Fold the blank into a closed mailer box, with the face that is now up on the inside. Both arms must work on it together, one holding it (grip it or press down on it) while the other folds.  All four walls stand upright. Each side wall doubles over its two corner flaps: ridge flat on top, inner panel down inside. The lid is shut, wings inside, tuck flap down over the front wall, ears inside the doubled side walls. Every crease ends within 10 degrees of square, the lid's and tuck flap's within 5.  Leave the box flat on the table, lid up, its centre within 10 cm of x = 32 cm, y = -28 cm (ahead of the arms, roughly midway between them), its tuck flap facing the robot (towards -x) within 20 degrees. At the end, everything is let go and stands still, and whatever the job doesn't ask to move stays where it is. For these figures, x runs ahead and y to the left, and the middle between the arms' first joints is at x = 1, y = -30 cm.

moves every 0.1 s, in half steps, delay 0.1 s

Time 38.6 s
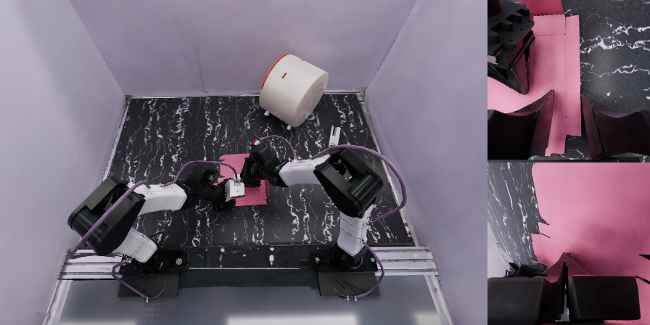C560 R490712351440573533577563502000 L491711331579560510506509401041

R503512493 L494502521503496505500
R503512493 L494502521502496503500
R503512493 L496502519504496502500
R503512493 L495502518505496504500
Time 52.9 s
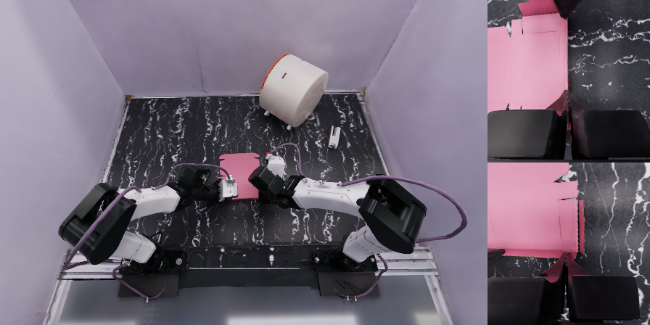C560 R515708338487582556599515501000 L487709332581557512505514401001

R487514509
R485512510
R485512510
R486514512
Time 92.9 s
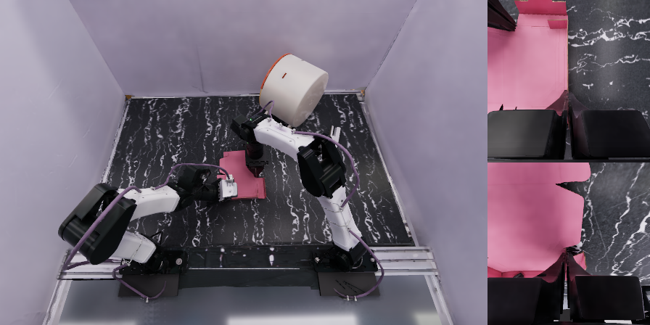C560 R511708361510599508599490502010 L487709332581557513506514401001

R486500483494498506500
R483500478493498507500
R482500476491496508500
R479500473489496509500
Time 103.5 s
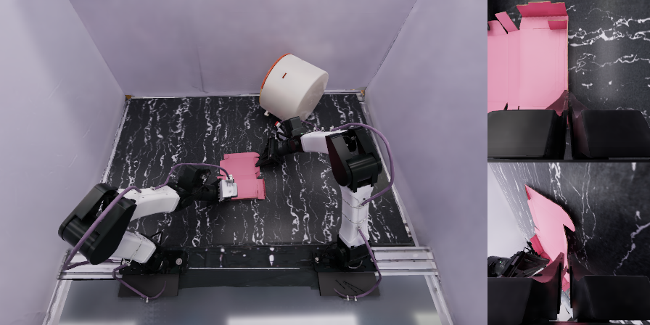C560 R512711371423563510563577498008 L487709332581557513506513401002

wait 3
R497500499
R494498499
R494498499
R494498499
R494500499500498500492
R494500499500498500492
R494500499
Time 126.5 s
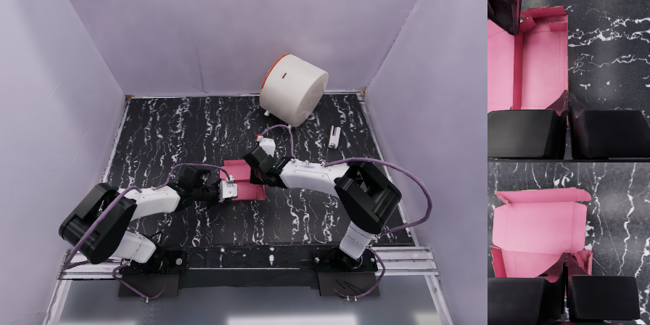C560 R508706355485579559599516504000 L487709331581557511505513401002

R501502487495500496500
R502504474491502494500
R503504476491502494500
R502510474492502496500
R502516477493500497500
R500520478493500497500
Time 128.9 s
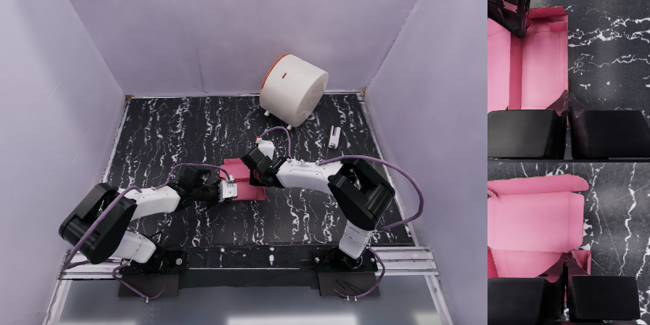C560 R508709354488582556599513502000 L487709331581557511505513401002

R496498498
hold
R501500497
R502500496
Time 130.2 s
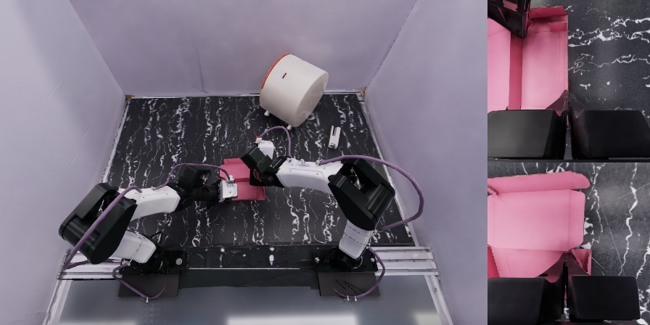C560 R509709353489583554599512502000 L487709331581557511505513401002

R501434494
R497422499506500506500
R516438513505500504500
R535460527
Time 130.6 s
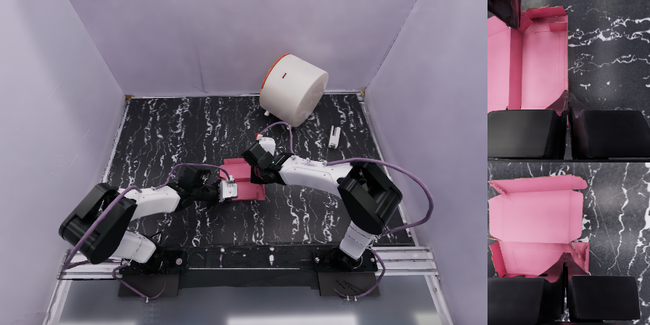C560 R509701353487582555599513503000 L487709331581557511505513401002

R553476539
R559482549
R537498533
R512512518504494502500
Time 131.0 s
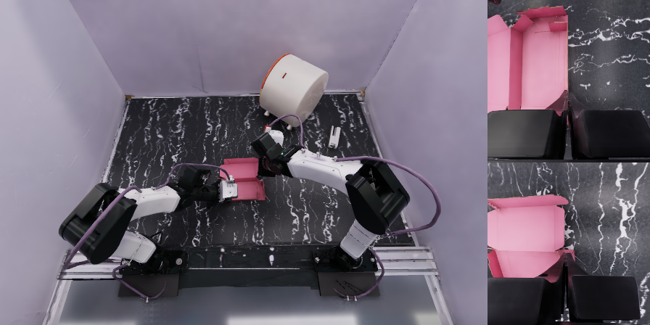C560 R518701360491583554599512499000 L487709331581557511505513401002

R496512505505494504500
R490526499503494505500
R495536496
R495542496
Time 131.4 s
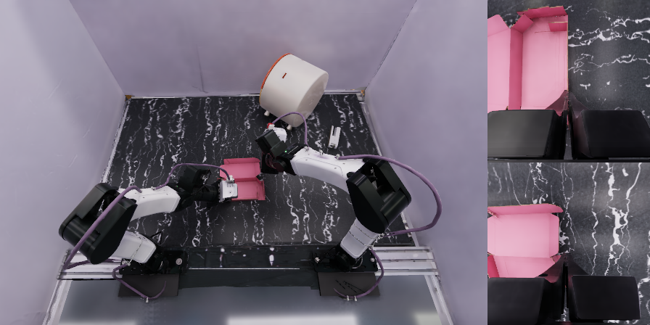C560 R518701361488582556599514501000 L487709331581557511505513401002

R497536495
R496534498
R496530498
R495534496
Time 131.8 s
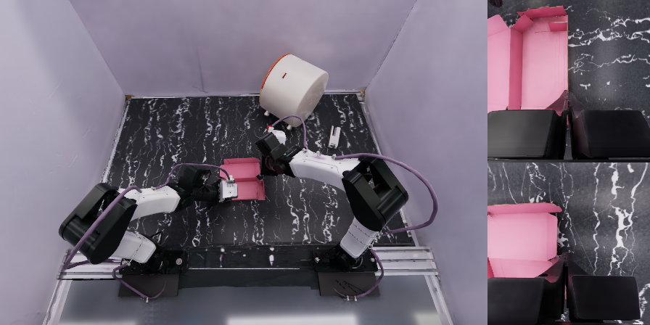C560 R518704362488582556599514501000 L487709331581557511505513401002

R498538494
R498538494
R498530494
R498522494
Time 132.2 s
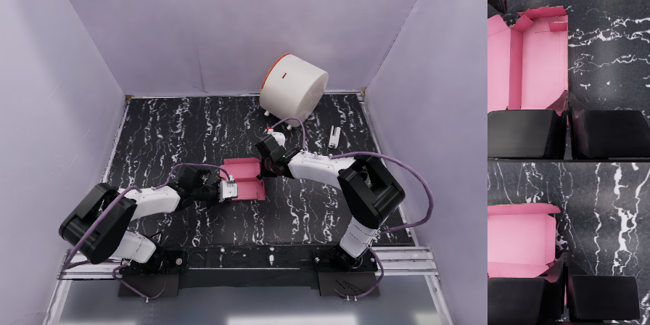C560 R518708361488582555599514501000 L487709331581557511505513401002

R498518494
R498516494
R500518493
R500518493
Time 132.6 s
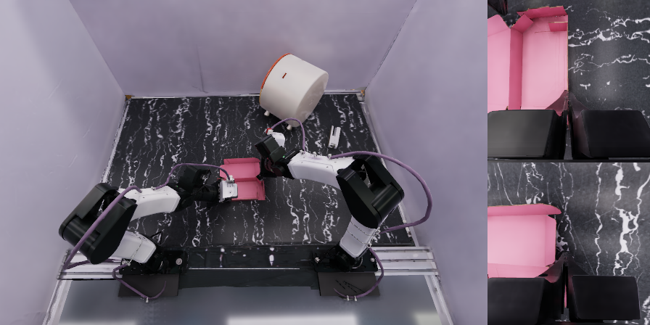C560 R517708362488582556599514501000 L487709331581557511505513401002

R500516493
R497510495
R496502498
R496498498
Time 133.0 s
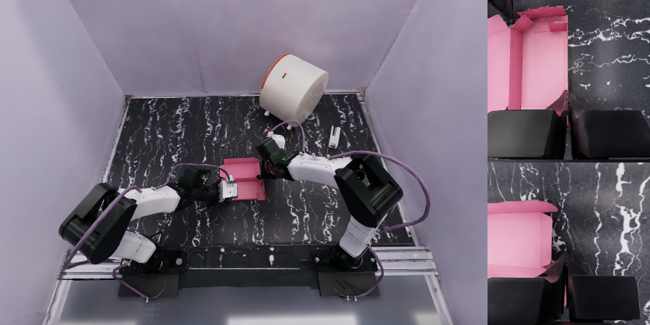C560 R518710361487582556599514501000 L487709331581557511505513401002

R499500498
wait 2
R494498499
R488496501
R483494499
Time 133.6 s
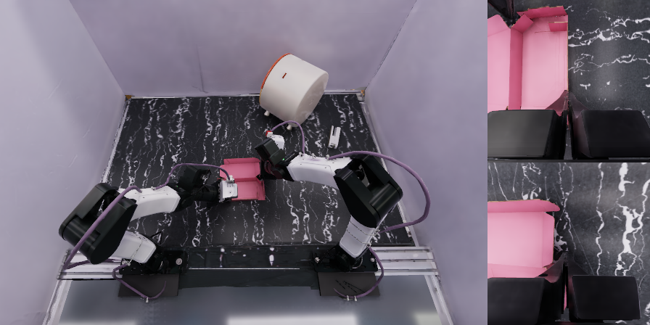C560 R517710360487582556599514502000 L487709331581557511505513401002

R479492502
R480488506
R478482510
R486482507503506501500
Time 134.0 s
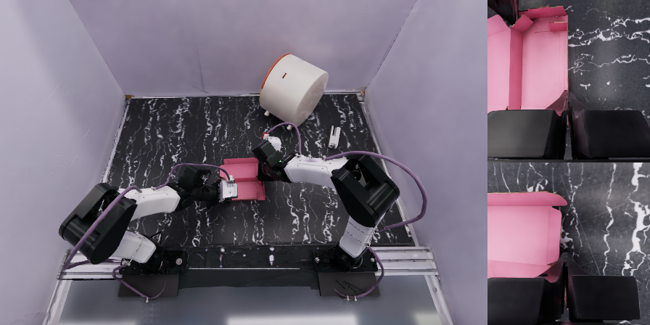C560 R514711359486583555599514505000 L487709331581557511505513401002

R491486501502506499500
R498490497502506499500
R501490494502508499500
R502490496502508499500
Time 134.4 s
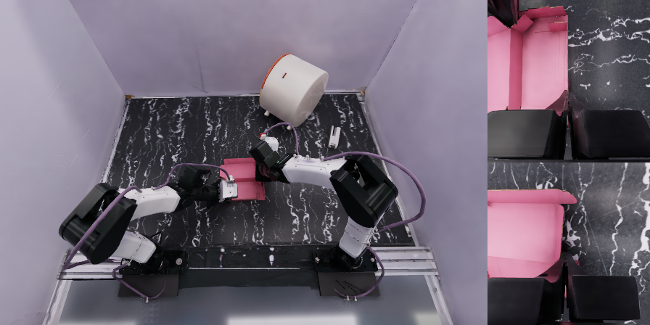C560 R512710358485582555599514506000 L487709331581557511505513401002

R502490496502508499500
R501490494502508499500
R500490493502508499500
R502492489500506500500
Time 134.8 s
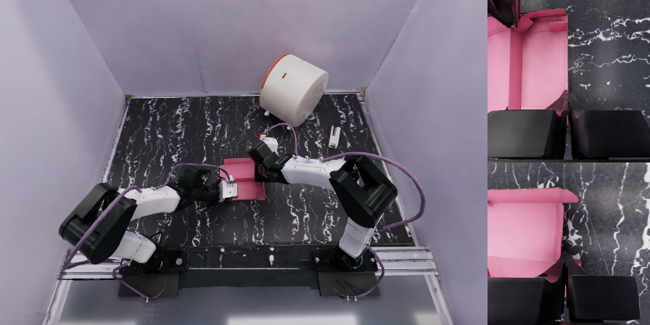C560 R512710358486582556599514505000 L487709331581557511505513401002

R504492485500506500500
R509492482499506498500
R508490480500506500500
R508484487502508499500
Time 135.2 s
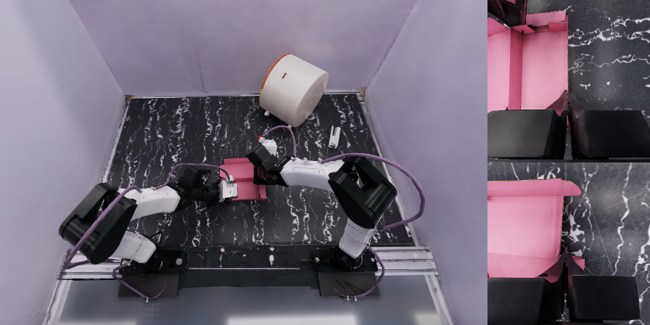C560 R511712355486583554599513506000 L487709331581557511505513401002

R508480494503508501500
R509482496503508501500
R509482496503506501500
R509482496502506499500
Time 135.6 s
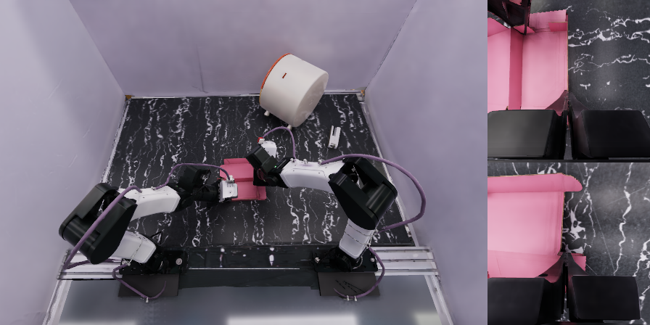C560 R511711355486582555599514505000 L487709331581557511505513401002

R509484499502506499500
R508486502502506499500
R508488504
R505492504
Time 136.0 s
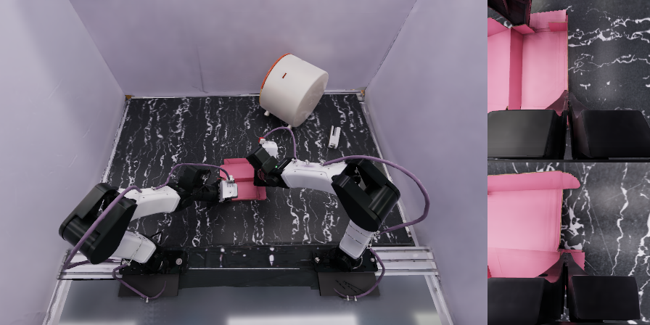C560 R512710354487582555599513503000 L487709331581557511505513401002

R502494503
R501498504
R499498503
R498498504
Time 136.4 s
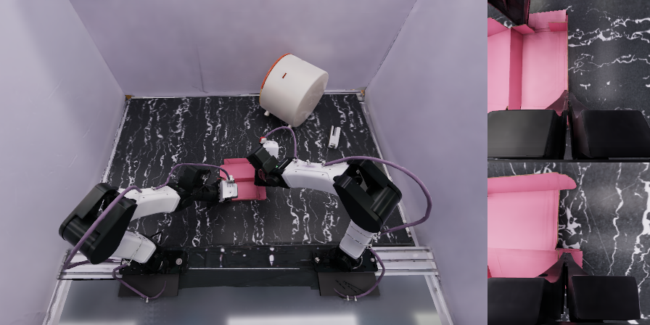C560 R512709354488582556599513502000 L487709331581557511505513401002

R498498504
R498498504
R498498504
R498498504
R498498504
R498498504
R498498504
R497498502
R497498502
R497498502
R497498502
R497498502
R500490500
R504484499
R508478497
R510472493
R509466492
R509464489
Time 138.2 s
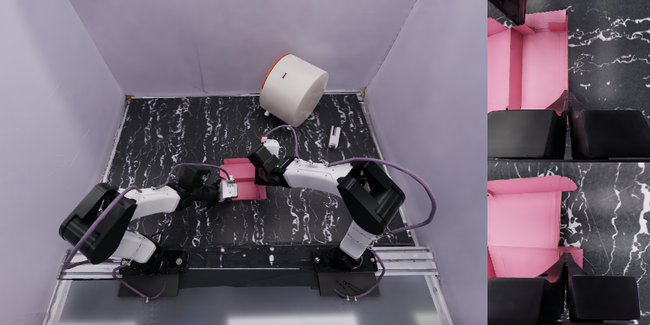C560 R512706354487581557599514503000 L487709331581557511505513401002

R508464487
R509464484
R508478480493498493514
R510490479488500489509
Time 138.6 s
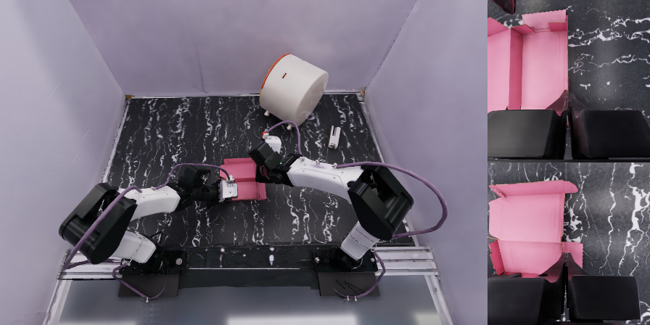C560 R513700353487581557599514503001 L487709331581557511505513401002

R511502476486500486515
R510510472483498482505
R512518468481498482513
R511524466478498478509
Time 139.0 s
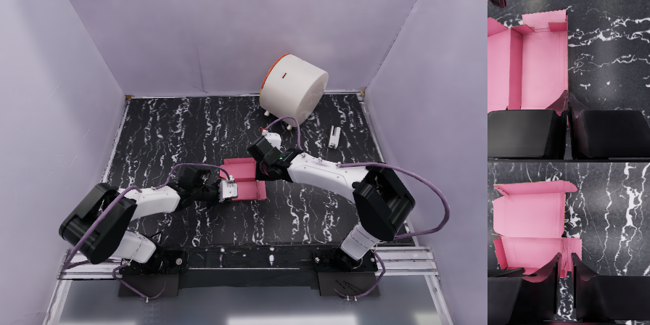C560 R513697352489583554599511503018 L487709331581557511505513401002

R513528465477500477514
R512530463477500477509
R513528462477500477514
R515526461477500477509
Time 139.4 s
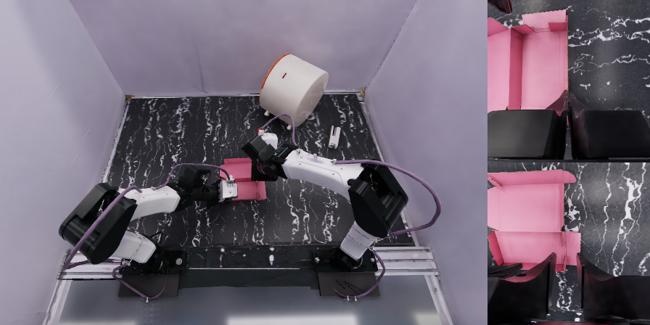C560 R513697350495588548600504503035 L487709331581557511505513401002

R515526468482500481506
R514524474487500484500
R513524477489500488500
R511524481491500489500
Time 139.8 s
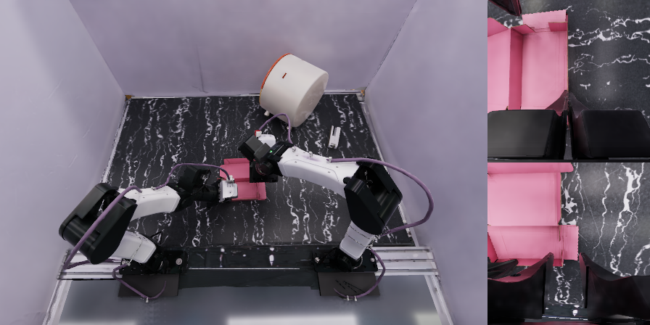C560 R513697348499590544600500503040 L487709331581557511505513401002

R509522484492500491500
R507522486493500493500
R506518487496500493500
R503512491
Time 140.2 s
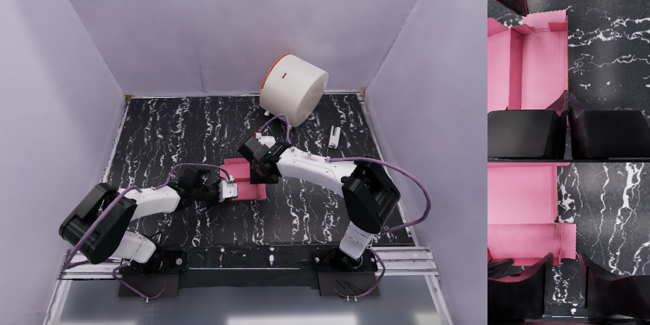C560 R514699347501591542600497503040 L487709331581557511505513401002

R504506495
R506506498
R507504500
R507504500
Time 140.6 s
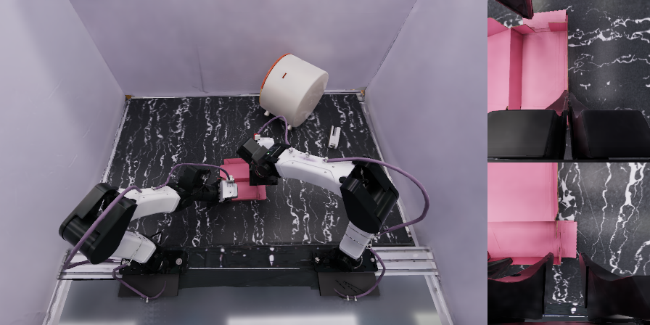C560 R514699346501591542600497504040 L487709331581557511505513401002

R506504498
R506504498
R506504498
R504504499
R503504498
hold
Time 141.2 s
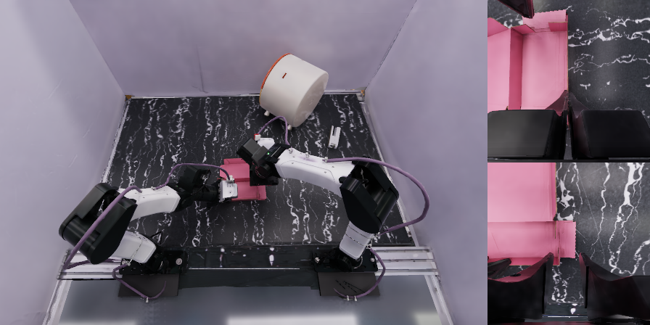C560 R514700346502591542600496504040 L487709331581557511505513401002

hold
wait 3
R501500502498500504500
R504502502494500509500
R506504501492500513493
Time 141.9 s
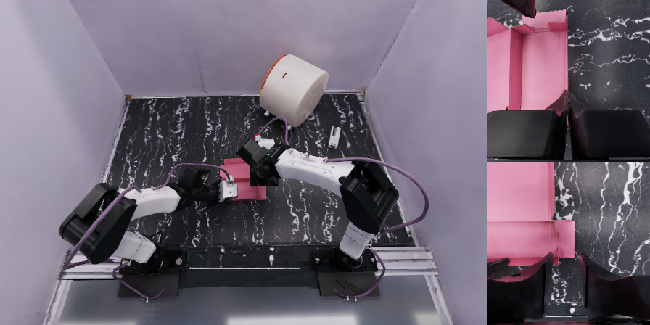C560 R515701346503591541600496503040 L487709331581557511505513401002

R501502502492498517493
R494496502493496522491
R487490502495492525500
R485484503496492527494
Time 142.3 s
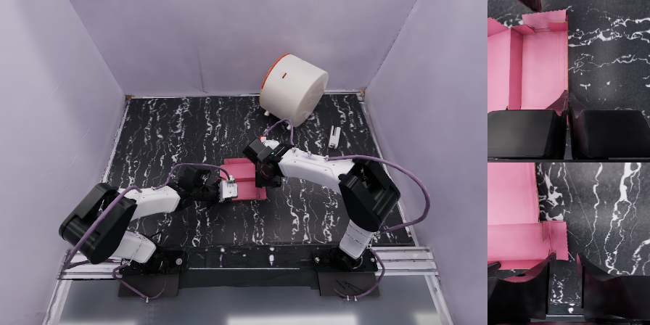C560 R518704346501594535600499500030 L487709331581557511505513401002

R484480506497492528500
R484478506497492528494
R484480506497492528495
R483480504497490528493
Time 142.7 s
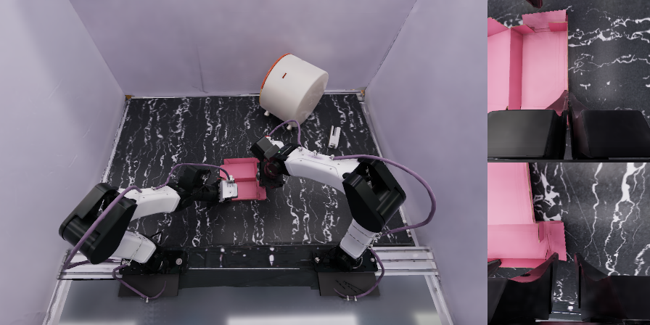C560 R520705346494595532600506499023 L487709331581557511505513401002

R483480504497490528500
R483480504497490528494
R483480504499490527500
R481482503498490530495
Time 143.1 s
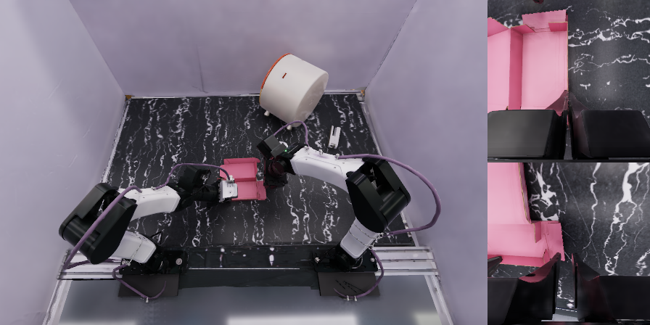C560 R521706346487595528599514499016 L487709331581557511505513401002

R479482504498488533500
R477482506498488533495
R476482507499488534500
R474482505499486534500
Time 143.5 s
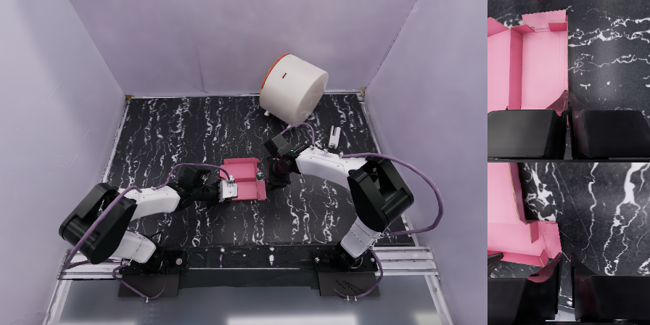C560 R522708346479595524598522498011 L487709331581557511505513401002

R474482505499486534500
R476482507500486536500
R474482508500486536500
R476484507497486535500
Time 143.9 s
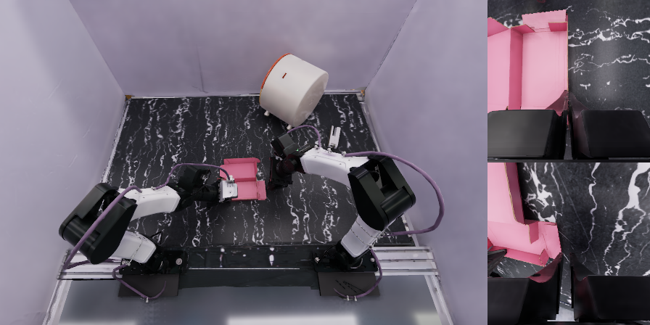C560 R523709346469593520595532498011 L487709331581557511505513401002

R474484505497486535500
R476488504497486535490
R478496500496486534490
R477502498497486528500
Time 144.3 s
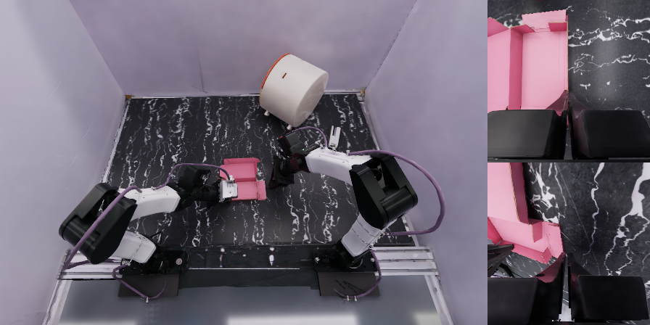C560 R523709347458589517590543497000 L487709331581557511505513401002

R474504501500486522500
R474500501502488518500
R475494502503488515500
R479490502504490514500
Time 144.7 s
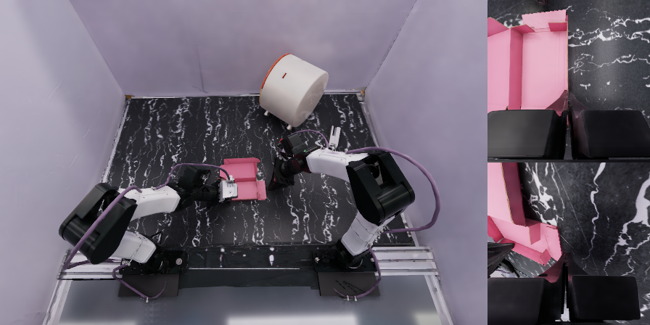C560 R522711347454588515589546498000 L487709331581557511505513401002

R481490501503490512500
R482490502503490512500
R483490499503490512500
R484490501502492511500
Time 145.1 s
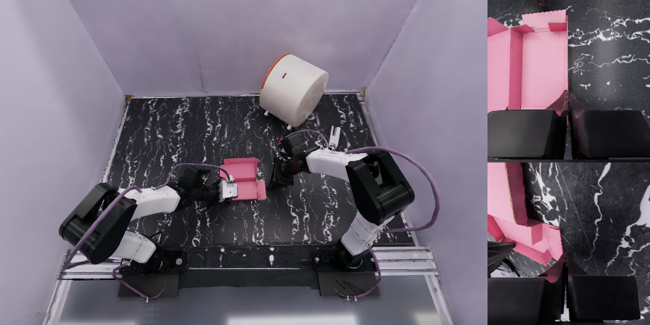C560 R521711347452586515587549500000 L487709331581557511505513401002

R488494501502494506500
R493496500
hold
hold
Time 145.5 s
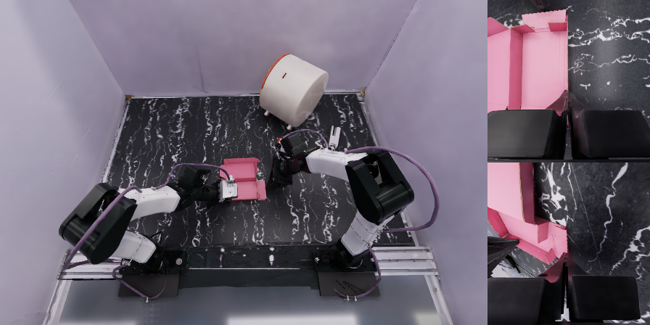C560 R520710347449585514586551502000 L487709331581557511505513401002

hold
R501498504
R501498504
hold
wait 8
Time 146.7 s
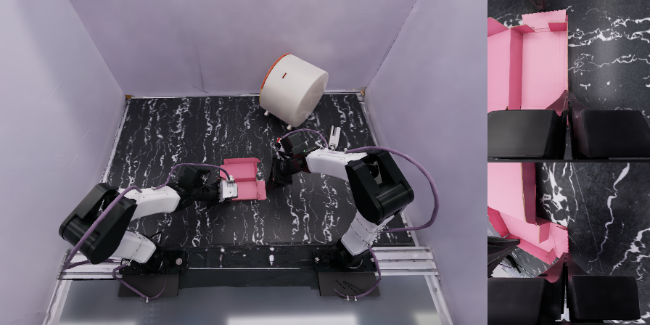C560 R519710347449585514586551503000 L487709331581557511505513401002

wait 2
R502504499
R499508498
R499510498
R497512499
R498512501
R498512501
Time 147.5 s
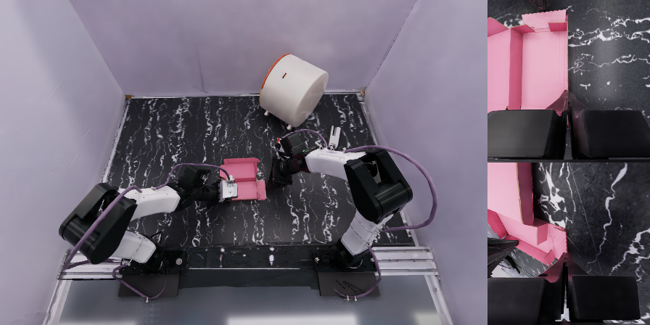C560 R520711347450585514586551502000 L487709331581557511505513401002

R498512501
R498512501
R499514498
R501516497
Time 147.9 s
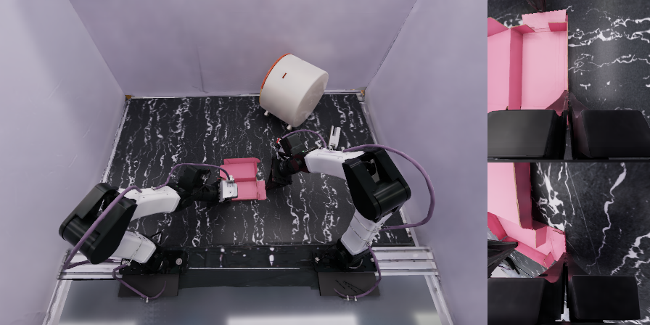C560 R519712348449585514586551502000 L487709331581557511505513401002

R501514494
R503514493
R503512493
R503512491
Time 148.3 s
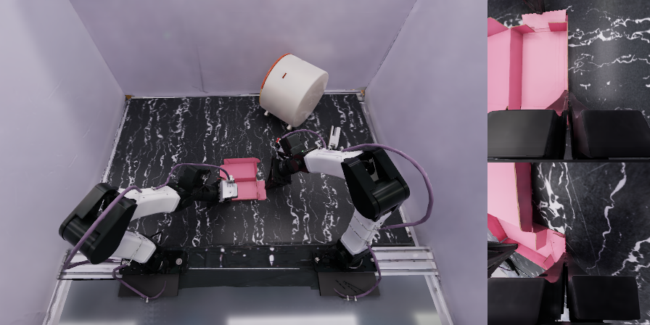C560 R519712348449585515586551503000 L487709331581557511505513401002

R503512491
R503512491
R503510491
R502508492
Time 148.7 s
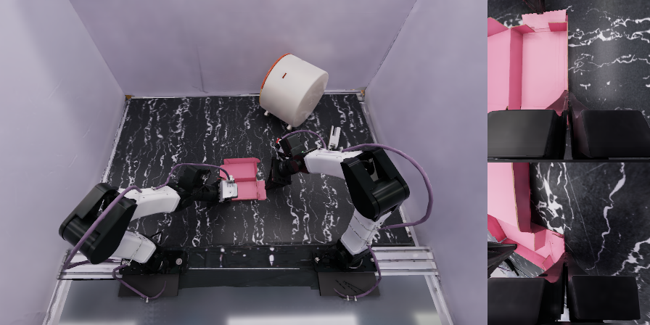C560 R519713348449585515586551502000 L487709331581557511505513401002

R501504494
R501504494
R503504493
R503504493
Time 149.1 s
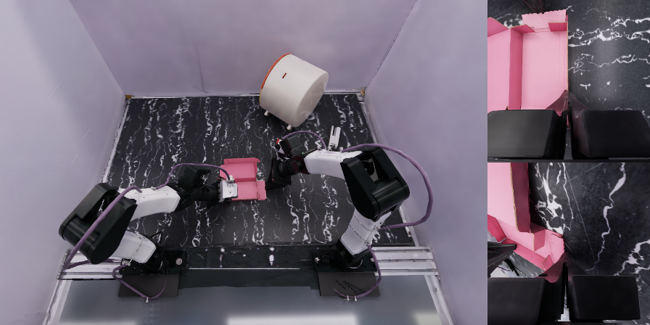C560 R519713348448584515585552502000 L487709331581557511505513401002

R506492494
R506478494
R500478493
R493478493
R487478494
R482478495
R483480497
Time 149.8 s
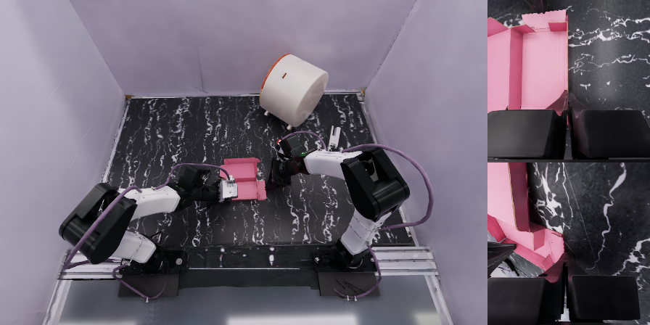C560 R519713347449585515586551502000 L487709331581557511505513401002

R487484499
R487486499
R487490499
R487492499
